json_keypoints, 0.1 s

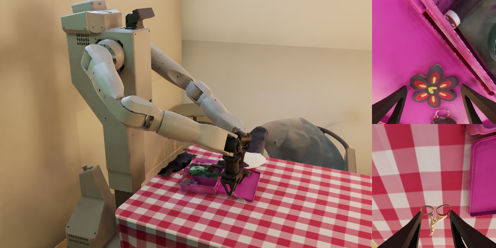R 671 -303 84, 3 -4 -100, 19 98 -3, 42. L 639 -83 31, -13 -1 -99, -75 65 10, 80. Camera 937 -1669 893, -31 89 -34, 95 33 0
{"right": {"points": [667.1, -298.5, 204.2, 664.7, -333.3, 85.3, 676.5, -272.9, 83.3]}, "left": {"points": [655.5, -82.2, 149.6, 601.6, -50.0, 35.6, 677.1, -115.6, 25.7]}}

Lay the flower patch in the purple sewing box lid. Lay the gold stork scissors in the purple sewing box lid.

{"right": {"points": [667.1, -298.5, 204.2, 665.8, -328.2, 85.1, 675.6, -278.1, 83.5]}, "left": {"points": [656.4, -80.9, 152.7, 602.3, -48.6, 38.7, 678.4, -114.7, 28.9]}}
